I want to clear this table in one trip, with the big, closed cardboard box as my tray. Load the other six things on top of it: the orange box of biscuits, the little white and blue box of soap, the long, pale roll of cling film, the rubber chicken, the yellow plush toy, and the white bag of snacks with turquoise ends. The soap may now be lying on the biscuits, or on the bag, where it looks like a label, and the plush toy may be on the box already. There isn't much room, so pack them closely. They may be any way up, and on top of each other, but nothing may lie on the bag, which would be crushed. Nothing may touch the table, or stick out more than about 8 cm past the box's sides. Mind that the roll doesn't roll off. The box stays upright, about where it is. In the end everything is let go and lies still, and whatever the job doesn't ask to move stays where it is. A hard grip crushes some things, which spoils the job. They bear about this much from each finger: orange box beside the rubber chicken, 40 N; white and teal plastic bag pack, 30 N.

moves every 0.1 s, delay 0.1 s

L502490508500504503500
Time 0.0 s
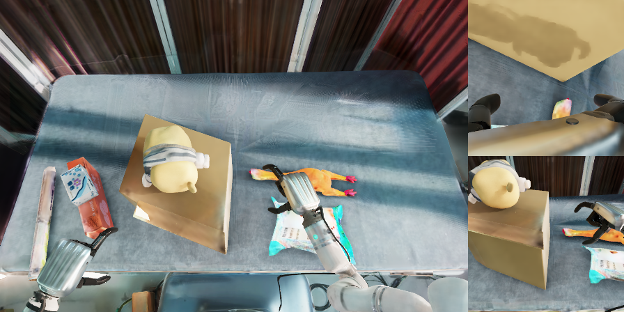C562 R522687324428564527488451586105e589634246 L422679280551579532516454587104e379606214

L504480516500508506500
L506468523502512510500
L509463526502514512500
L511460527503514513500
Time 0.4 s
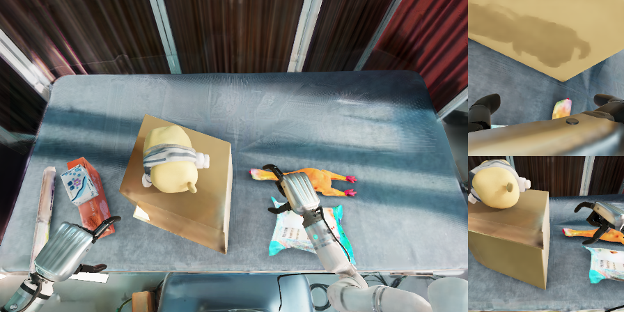C562 R522687324428564527488451586105e589634246 L425668288546585526535456583104e380593221

L511461526503514513500
L512461525504514514500
L513462525505514515500
L516463526506513514500
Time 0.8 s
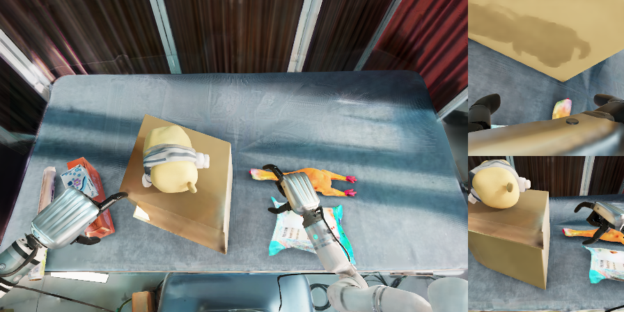C562 R522687324428564527488451586105e589634246 L430652298534592522558462571104e386575228

L515464528507512515500
L516468529507512515500
L517470530507511514500
L518477528507510513500
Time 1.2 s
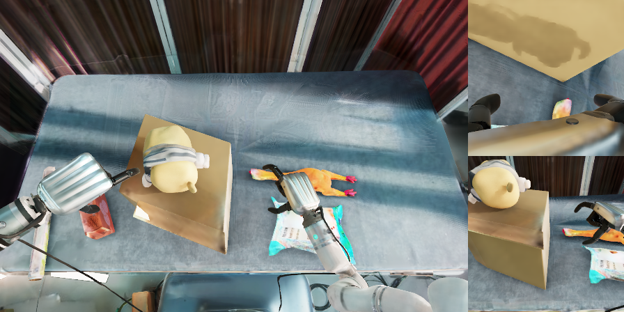C562 R522687324428564527488451586105e589634246 L437639310519595526576469557104e393563232

L518481528507509513500
L514488520505507510500
L515490521505507509500
L518492525505508511500
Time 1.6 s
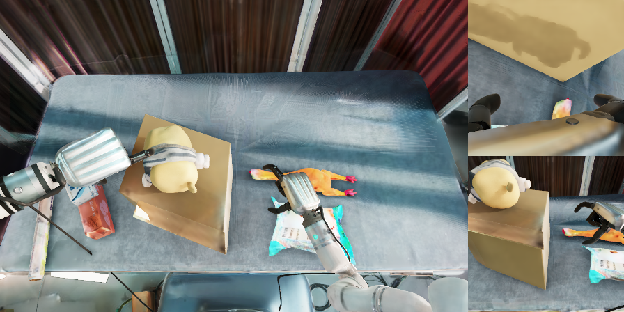C562 R522687324428564527488451586105e589634246 L443633320507595532586478546104e399560236

L514495517504506508500
L513499515504505507500
L513501518504505509500
L513500515503505507500
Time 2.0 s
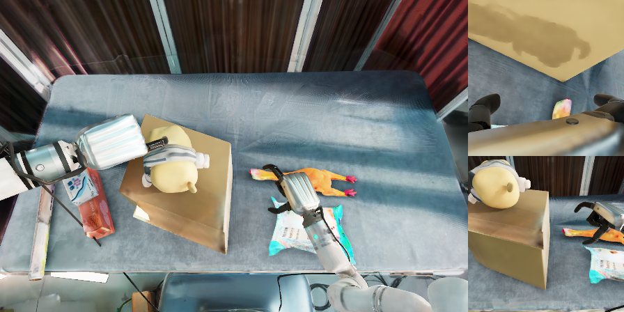C562 R522687324428564527488451586105e589634246 L450631327499593538592486537104e403560241

L510503512503504505500
L508505511503503505500
L507504509502502504500
L504502506501501503500
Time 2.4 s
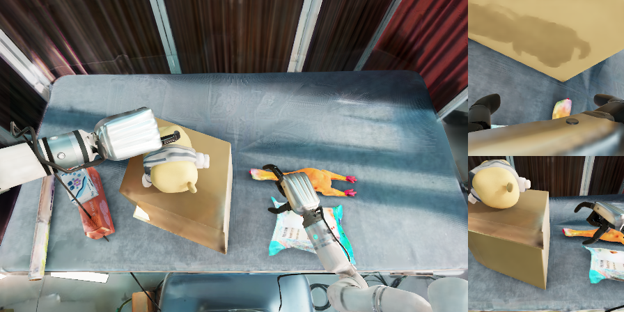C562 R522687324428564527488451586105e589634246 L453632332495591541594491532104e406561245

L503503505501501503500
L503504505501502502500
L503505505501502502500
L504505505501502502500
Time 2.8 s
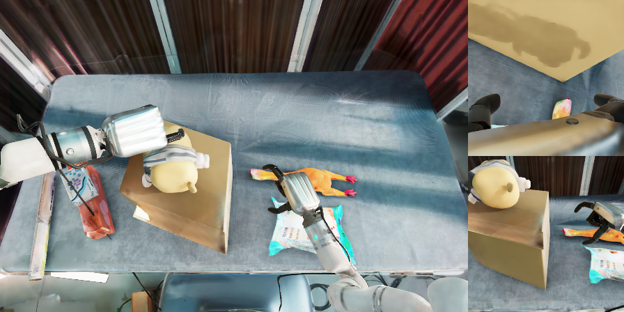C562 R522687324428564527488451586105e589634246 L455633334493590543595493530104e408562247

L504504505501502502500
L502503503
L501502501
hold
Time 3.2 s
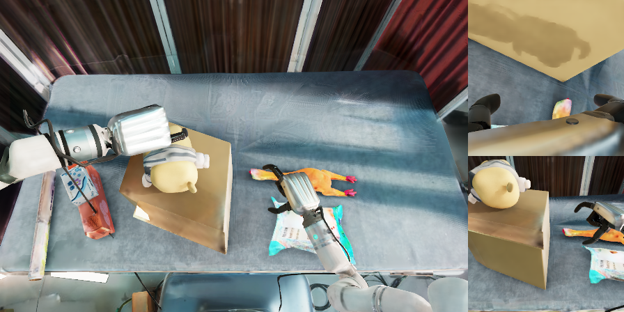C562 R522687324428564527488451586105e589634246 L456634335492590543596495528104e408563249

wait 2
L500503501500500501500
L501506501
L501508501501500501500
L501508501
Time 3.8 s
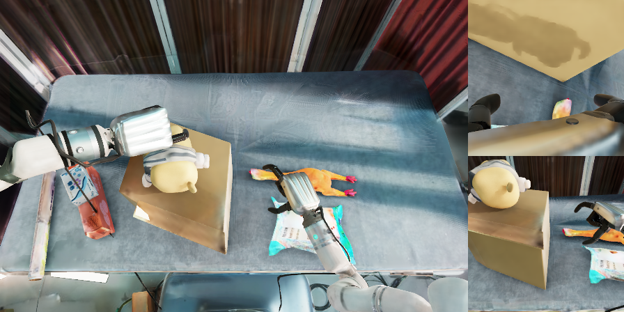C562 R522687324428564527488451586105e589634246 L456636336491589544596496528104e409564250

L502507501500499500500
L502506501
L503507501500500501500
L502507501
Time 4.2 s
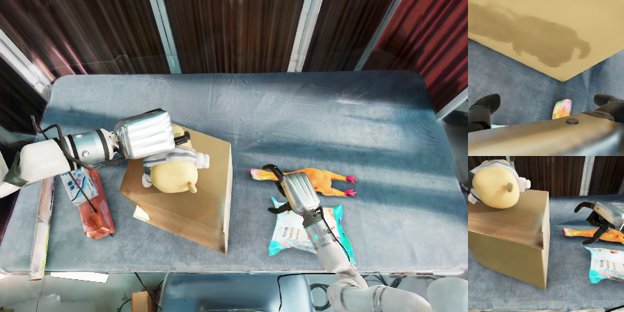C562 R522687324428564527488451586105e589634246 L456639336490589544596497529104e408565250

L502507501
L501507501
L502507502
L502506502501500501500
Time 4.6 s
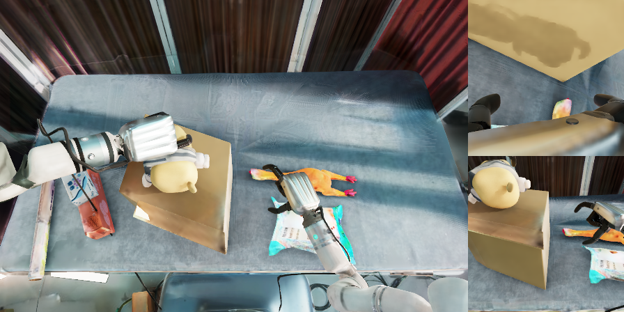C562 R522687324428564527488451586105e589634246 L457643336489589544596498528104e409566251

L501505501
L502506500
L502507500
L501508500
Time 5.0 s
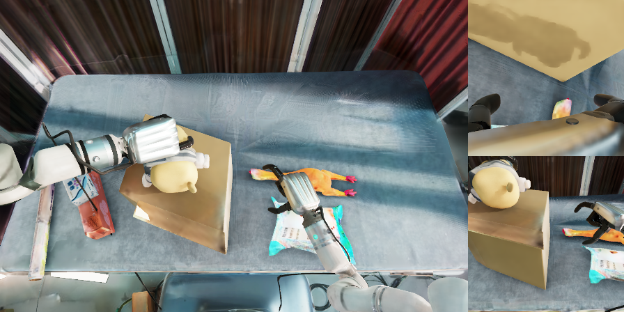C562 R522687324428564527488451586105e589634246 L457645337488588545596499528104e408568252

L500505500
hold
hold
hold
